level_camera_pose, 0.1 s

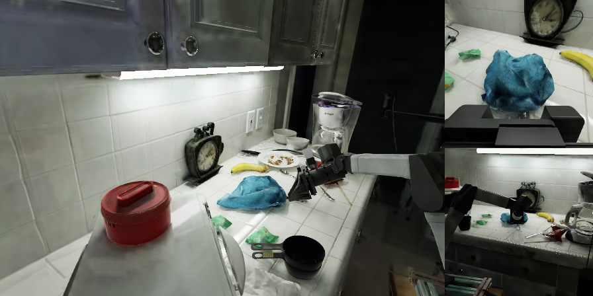R 269 484 785, -88 46 15, 17 2 98, 29. Camera 507, 1 36 93, 100 -3 0
R567621446412546515517502598029

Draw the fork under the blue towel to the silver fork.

R567623447412546514517502599029
